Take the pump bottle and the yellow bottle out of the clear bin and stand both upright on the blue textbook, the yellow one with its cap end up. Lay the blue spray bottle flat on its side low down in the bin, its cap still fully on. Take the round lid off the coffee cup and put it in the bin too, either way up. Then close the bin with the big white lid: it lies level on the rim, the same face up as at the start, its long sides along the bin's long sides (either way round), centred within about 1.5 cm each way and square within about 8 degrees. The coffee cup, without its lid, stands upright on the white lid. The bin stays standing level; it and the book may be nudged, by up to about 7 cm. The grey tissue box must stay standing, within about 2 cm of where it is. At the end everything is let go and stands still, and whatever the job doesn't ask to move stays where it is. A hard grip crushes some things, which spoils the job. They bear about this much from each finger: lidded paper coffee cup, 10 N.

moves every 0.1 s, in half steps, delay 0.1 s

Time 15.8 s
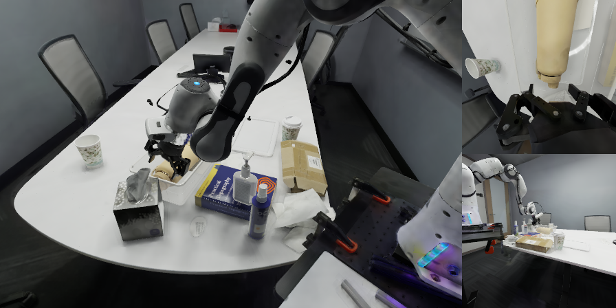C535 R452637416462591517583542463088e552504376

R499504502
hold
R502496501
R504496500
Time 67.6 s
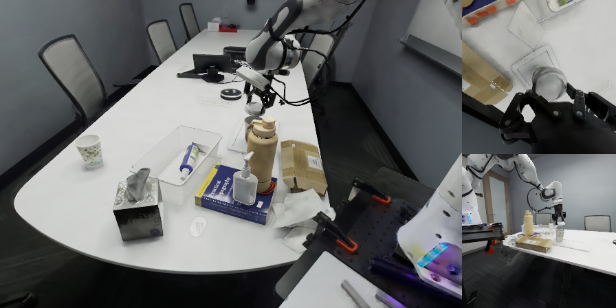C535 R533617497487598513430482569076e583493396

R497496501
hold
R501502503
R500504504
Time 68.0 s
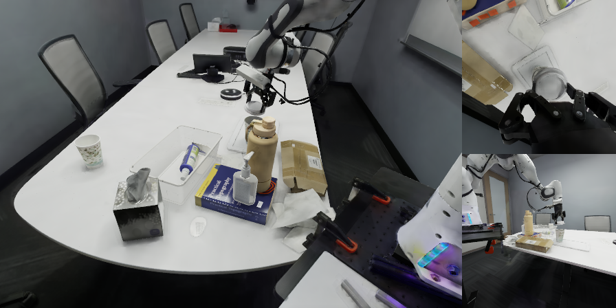C535 R533616497487598513430481569076e583492396

R500504504
R500502504
R500502504
hold
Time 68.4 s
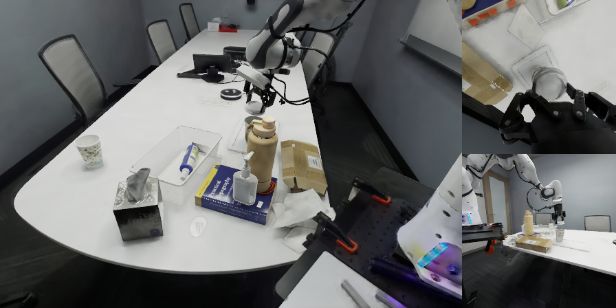C535 R533616497486598514430481569076e582492396

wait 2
R470504476500496500490
R441504450500492500490
R411504418502488501490
R395502399502484501490
R390498387502486501490
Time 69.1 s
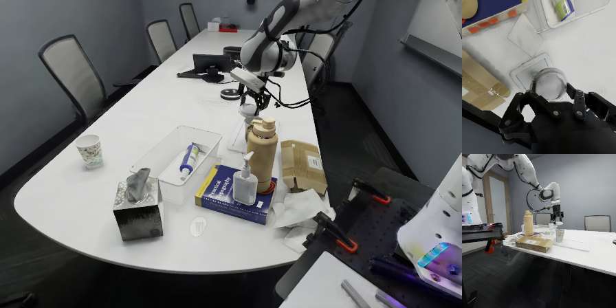C535 R524617491485598513427480565076e580492394

R395492386502488501490
R399490388502488501490
R402490390503488499490
R403496392503488499490
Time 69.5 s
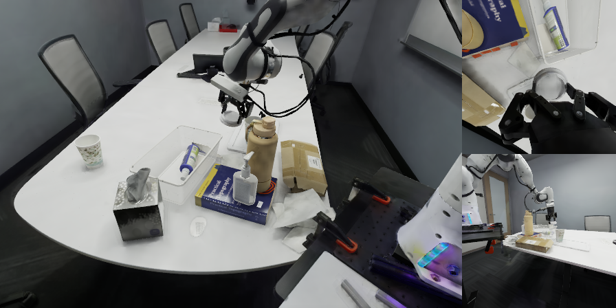C535 R506618474481597513422478558076e573489388

R405500393503490499490
R404508395503488499490
R405512398503488499490
R404512400503488499490
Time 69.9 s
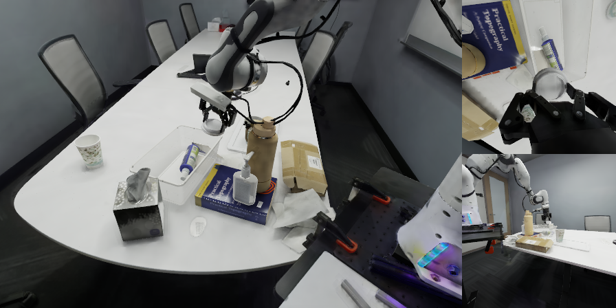C535 R488619456479597511417476551076e566488381

R402512403504488500490
R398512405504488500490
R395514406505488499490
R391514409505488499490
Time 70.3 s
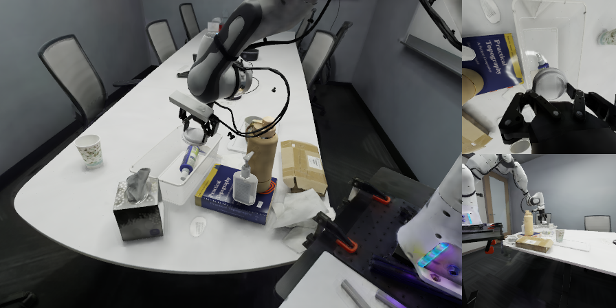C535 R473620439476597510414475544076e560489375

R385512412507488500490
R391534425506490501490
R400558437507490500490
R430592466507494500490
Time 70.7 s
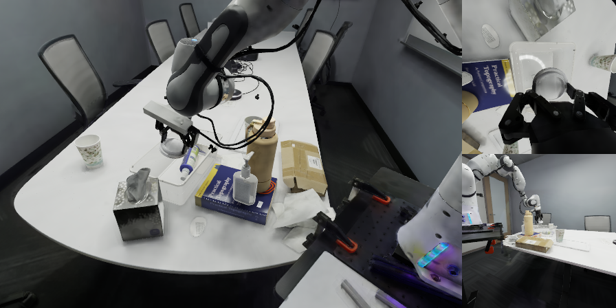C535 R457622422474596508411473537076e554493370

R452618491505498499490
R471632511505500499490
R479634520505502499490
R480614523505502499490
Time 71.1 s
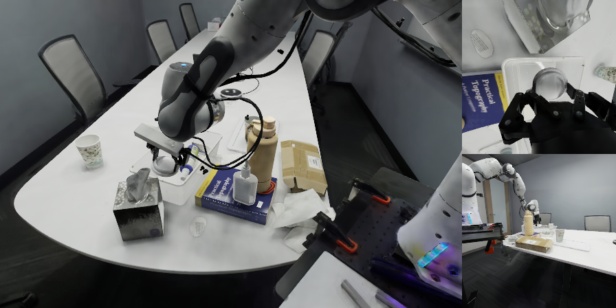C535 R454638418475596508410474536076e548503369

R480594523
R480576523
R481566521
R482546519
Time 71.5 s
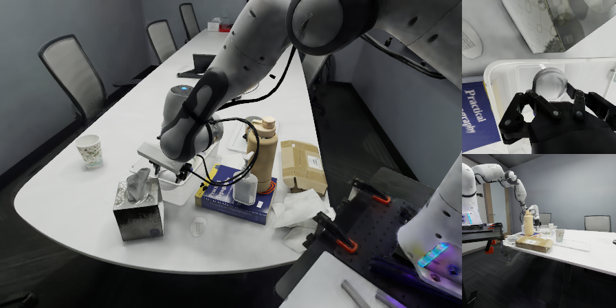C535 R453650419475597508410474536076e545514371

R485530517
R485516517
R488508516
R489506515
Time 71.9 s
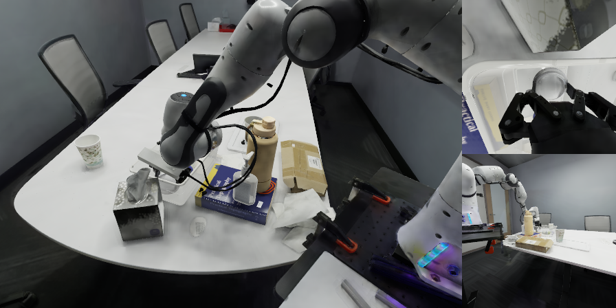C535 R453653419475596508410473536076e545517371

R493508512
R496510511
R499510506
R499506502
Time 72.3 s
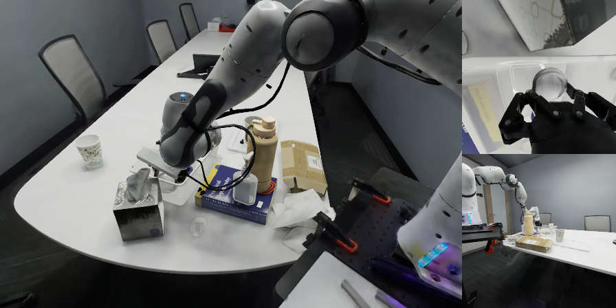C535 R451654421474596510411473536076e545519371

hold
hold
R502496497
R502498497
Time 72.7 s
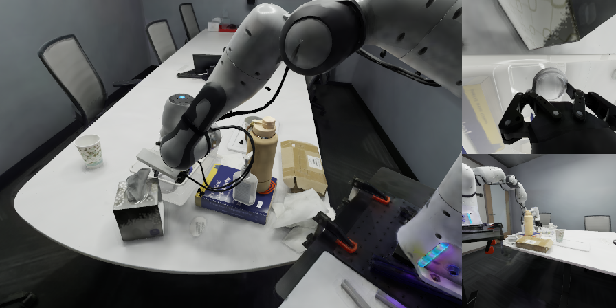C535 R451654421474596511411472536076e544520371

R504498498
R504498498
R503498499
R503496499
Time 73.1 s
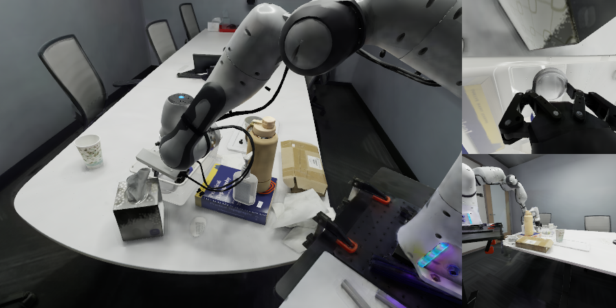C535 R451654421475596510410473536076e544520371

R503496499
R501496498
R501496498500500500514
R501496498500500500513
R501496498500500500513
R503496499500500500507
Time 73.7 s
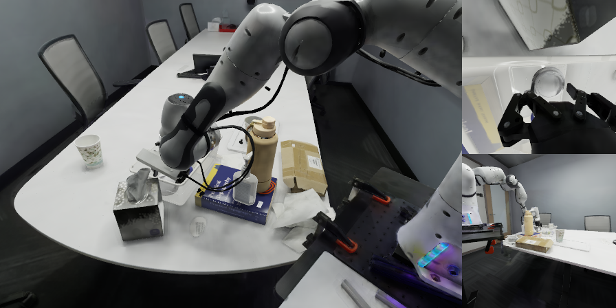C535 R451654421475596510410473535089e544520371

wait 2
R504500498
R504500498
R504500498
R504500498
R504500498
R504458498
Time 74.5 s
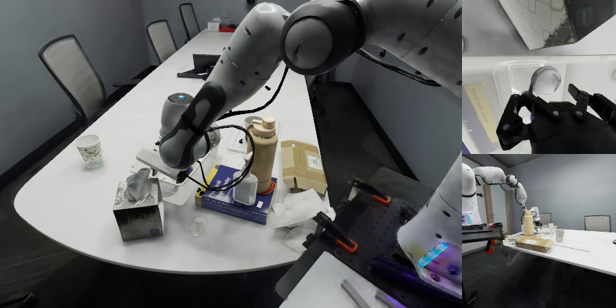C535 R451654421475596510410473536088e544518371

R501418498
R515378511
R532356521
R570370543497498494500
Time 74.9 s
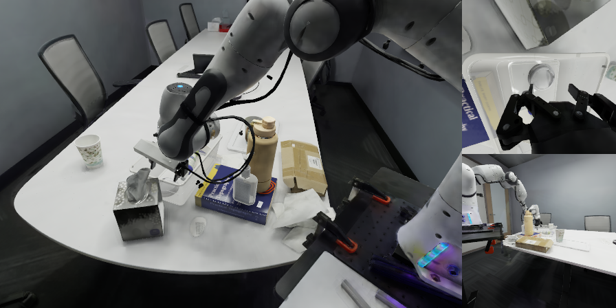C535 R451641423474596512411472536088e547510371

R601394561495496493500
R621424578493494491500
R631446586493492491500
R628462586494490494500
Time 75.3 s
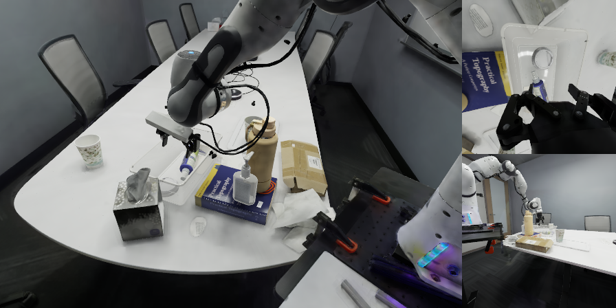C535 R466627435480597511410477536088e555496374

R621470582494490494500
R613480580493490496500
R609486582493490496500
R606490585493490496500
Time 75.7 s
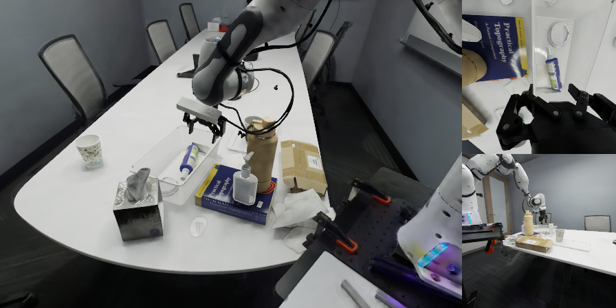C535 R487624450485599509408483535088e564490380

R605494589495490497500
R604496591495490497500
R603498593495488497500
R601498596495488497460
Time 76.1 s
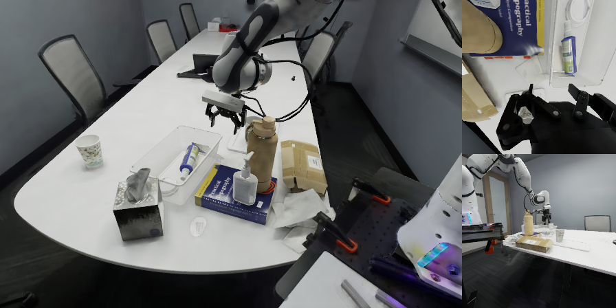C535 R506624463490599506407488534088e571489386

R597496603497490498460
R596494609497490498460
R597496612497490498467
R598500618498488496477
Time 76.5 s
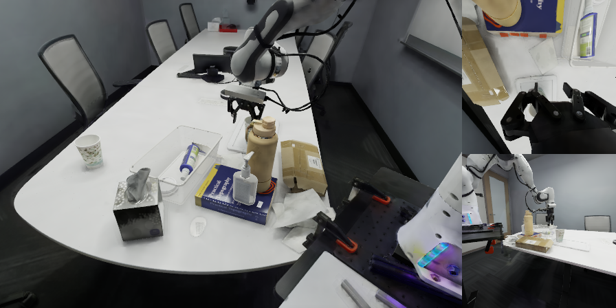C535 R525622476493600503406492532057e578489392

R599504623500488496486
R600510626500488496500
R599514628500490496500
R601520629499490495500
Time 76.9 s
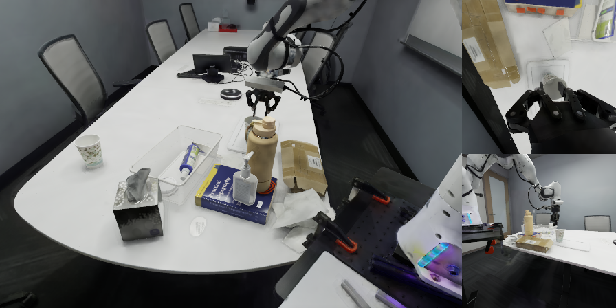C535 R543620490496600501405496531044e585492397

R603524632500488493500
R591552622501488494500
R578580613503488495500
R546616587502490497500
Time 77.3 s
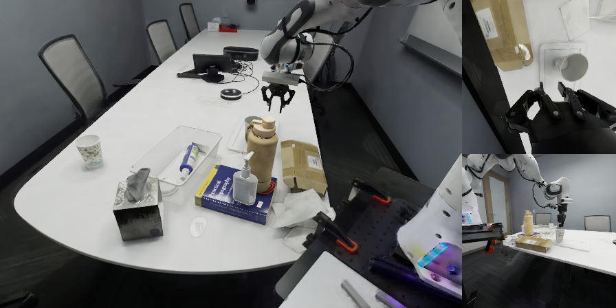C535 R559622504500600499404500529044e590501403

R522640566503492499500
R501648549504492500500
R493644540504492500500
R490604541506492501500
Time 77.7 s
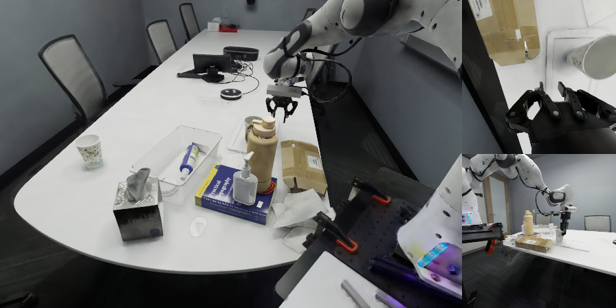C535 R563638507501600497404502528044e591514408

R491564543508494502500
R494532543510494503500
R496516539510494503500
R499512534507494504500
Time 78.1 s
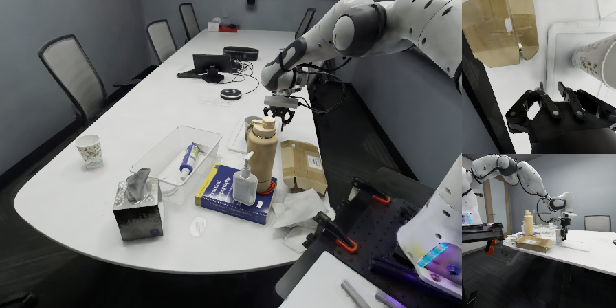C535 R562646508502600497404502527044e590524409

R499514530507494504500
R500514528505496503500
R496510523505496503500
R492502518505498503500
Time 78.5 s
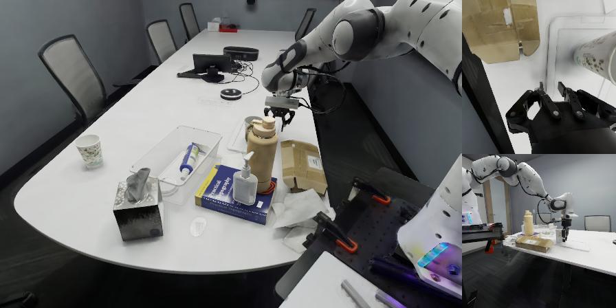C535 R563649510502600498403502526044e591526410

R488496512
R493494505
R496494500
R499496497
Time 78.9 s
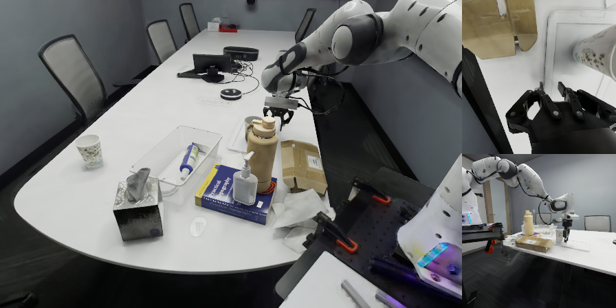C535 R562648512501600500403500525044e591528410

R502498497
R503498495
R503498495
R500498496
R500498496
R500498496
R500498496
R501498494
R501498494
R500516496
R499534495500498500500
R497546498
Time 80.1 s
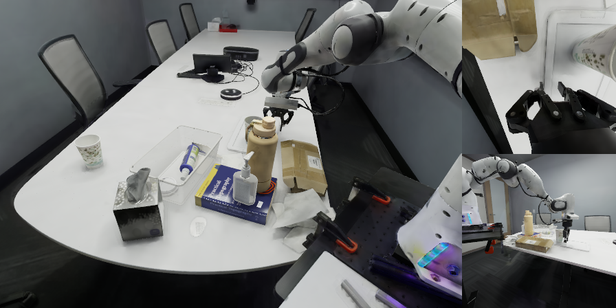C535 R562649511500600500403500525044e591529410

R497558501
R497562505
R497560512
R496544519
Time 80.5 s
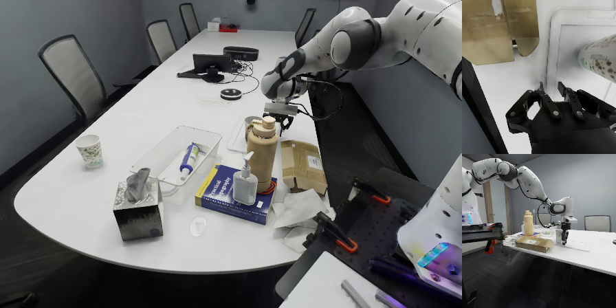C535 R562656509501600498403501525044e591532410

R495528520
R495516520
R498514515
R497514512502498501487
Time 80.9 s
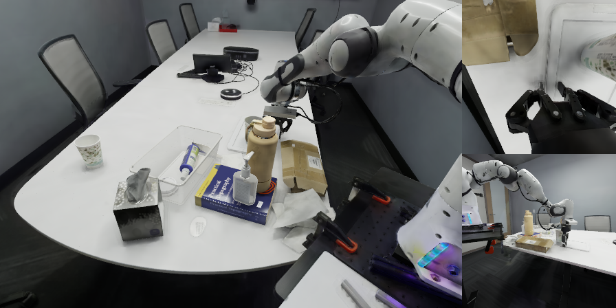C535 R562658510501600499403501524044e591536410

R497514512502498501487
R498512511500498500489
R506514506
R506514506
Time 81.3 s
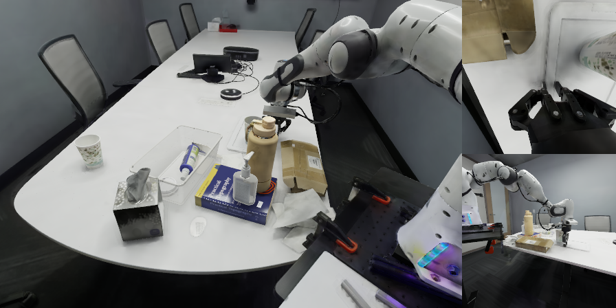C535 R561658511500600500403500524030e591537410

R506514506
R506514506
R505514503
R505514503
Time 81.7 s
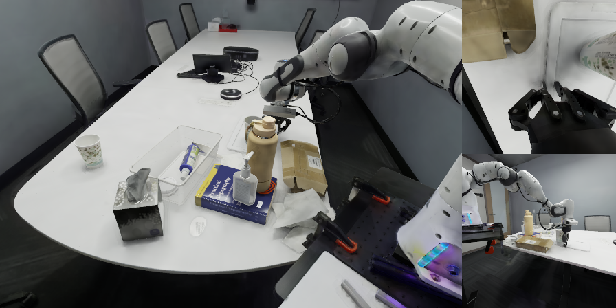C535 R561658511500600500403500524030e591537410

R505514503
R505514503
R505514503500500500470
R505514503500500500470
R505514503500500500472
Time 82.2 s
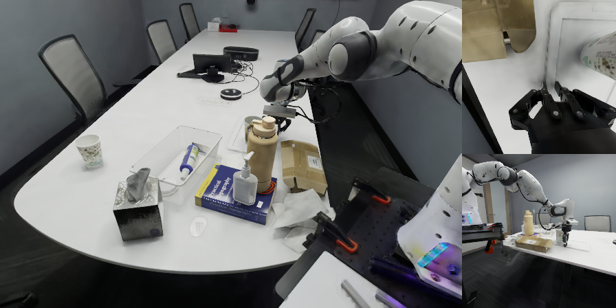C535 R561658511500600500403500524026e591537410

R503516502500500500475
R503516502500500500476
R503516502500500500476
R503516502
R503516502
R503516502
R503516502
R503516502
R503516502
R503516502
R503516502
R503516502
R503516502
R503516502
R503516502
R503516502
R503516502
R503516502
R503516502
R503516502
R503496502
R503476502
R503456502
R503436499
R503418499
R501402498
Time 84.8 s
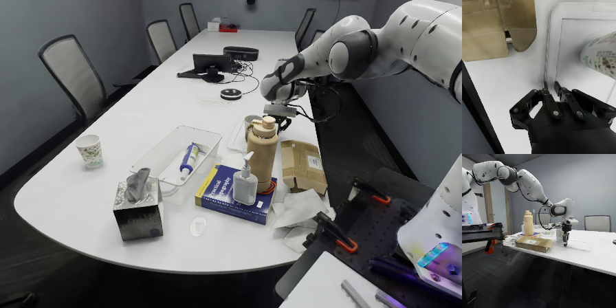C535 R562655512500600500403500524025e591535410

R500416496
R501436491
R501458487
R501470487
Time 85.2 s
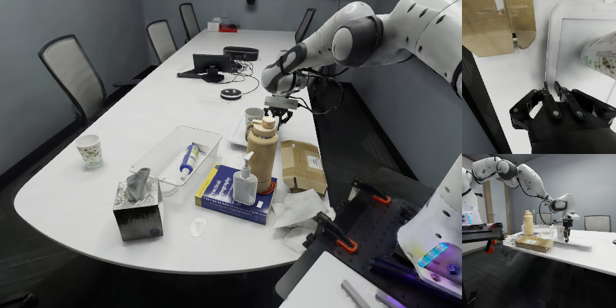C535 R562648513499600500403499524025e591528410

R500476488
R498482492
R499490495
hold
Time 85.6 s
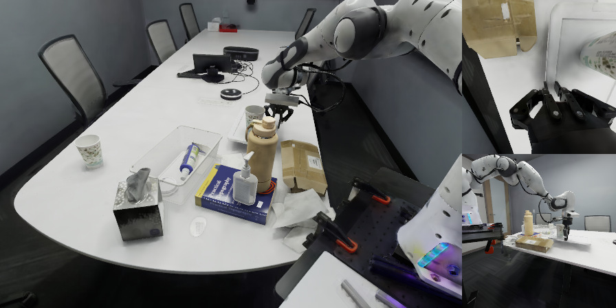C535 R562645512500600500403500524025e591525410

R503504499
R503504502
R502504504
R501502505
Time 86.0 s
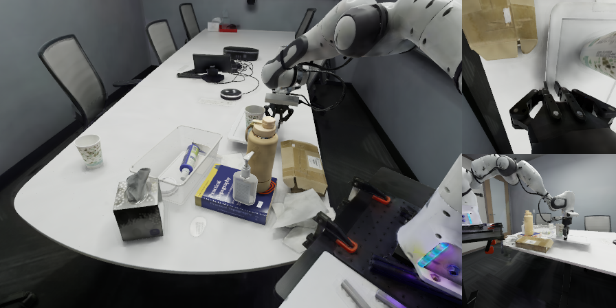C535 R562645511500600499403500524025e591524410

R500502507
R499502506
R497502505
R497502505
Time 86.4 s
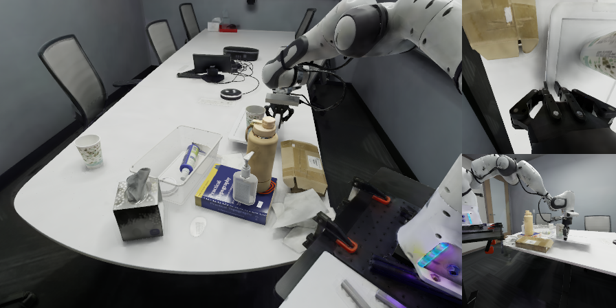C535 R562645511500600499403500524025e591523410

R497502505
R495466504
R493428500
R482396487500504500490
R474374469
R457384435496508500490
